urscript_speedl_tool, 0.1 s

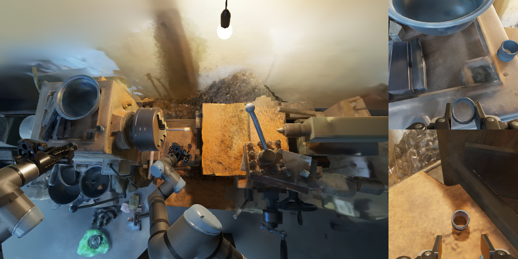R -193 1216 168, 33 84 44, 80 0 -60, 50. L -582 713 115, 11 84 53, 98 0 -20, 29. Camera 1051, -11 97 24, 99 11 0

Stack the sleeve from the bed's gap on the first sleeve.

speedl(in_tool([0.018, 0.001, 0.103, 0.00, 0.00, 0.00]), a=5) # right
rq_move(110) # right
speedl(in_tool([0.022, 0.025, 0.024, 0.00, 0.00, 0.00]), a=5) # left
rq_move(255) # left
